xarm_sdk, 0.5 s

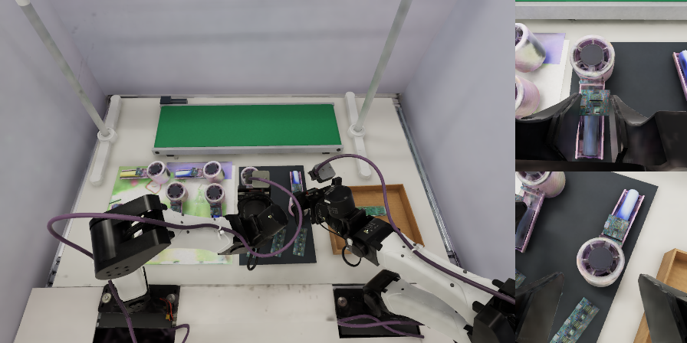R 247 -137 95, 75 38 -55, 42 -91 -6, 79. L 282 16 81, 96 5 -28, 5 -100 -1, 27. Camera -113 9 851, 52 0 -86, 2 -100 2
right.set_servo_cartesian([247.0, -136.6, 95.1, -173.6, -56.6, 19.3])
right.set_gripper_position(777)
left.set_servo_cartesian([282.0, 15.9, 81.2, -177.3, -73.5, 0.3])
left.set_gripper_position(271)

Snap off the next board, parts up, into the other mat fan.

right.set_gripper_position(784)
left.set_servo_cartesian([292.8, 22.5, 61.9, -177.6, -73.4, -0.3])
left.set_gripper_position(0)
